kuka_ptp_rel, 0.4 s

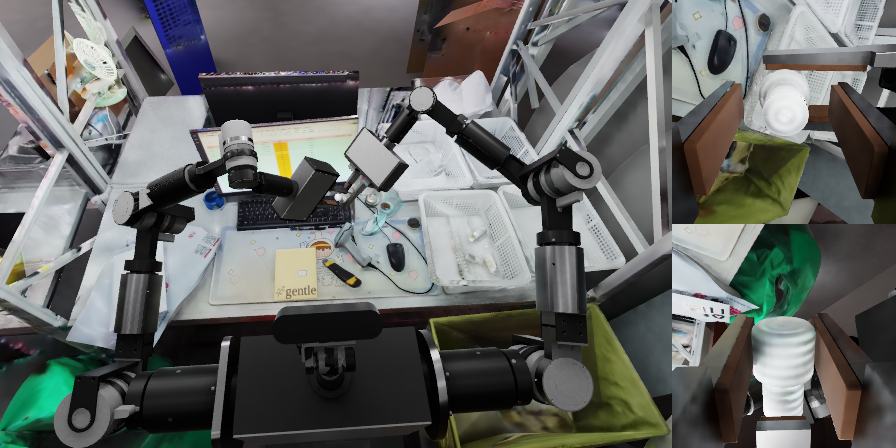R joints 23 82 2 -55 147 89 115, 431 -59 450, -36 60 -72, -86 -51 0, 23. L joints -24 95 -29 -78 95 -80 59, 420 -39 469, 37 -62 -69, 36 -59 72, 37. Camera -129 -1 1172, 56 -3 -83, -6 -100 0

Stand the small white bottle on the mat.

R: PTP_REL {A1 -0.93, A2 -0.02, A3 2.53, A4 0.10, A5 -2.19, A6 0.84, A7 1.12}
R: GRIP(0.0)
L: GRIP(36.7)
